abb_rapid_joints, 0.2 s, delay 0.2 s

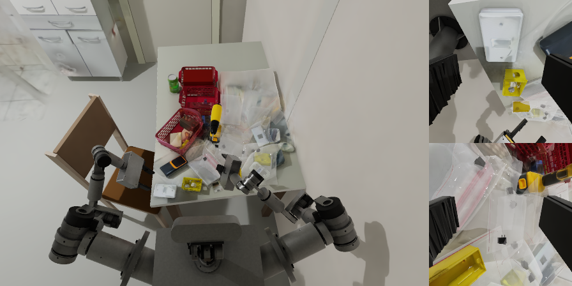R joints 130 -96 -111 -106 -4 92 -29, 417 -83 134, 72 21 -66, 69 -28 67, 72. L joints 54 90 -97 -108 -52 122 -134, 340 277 129, -6 -49 -87, 99 -11 -1, 72. Camera -148 -11 1242, 53 -3 -85, -4 -100 1
T_ROB_R: MoveAbsJ [130.4,-96.4,-111.0,-106.4,-4.1,92.1,-29.0], vmax, fine, tool0;
T_ROB_R: g_MoveTo 71.9;
T_ROB_L: MoveAbsJ [53.8,90.1,-97.1,-108.4,-51.6,122.4,-134.4], vmax, fine, tool0;
T_ROB_L: g_MoveTo 72.0;

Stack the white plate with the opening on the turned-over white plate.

Stop;
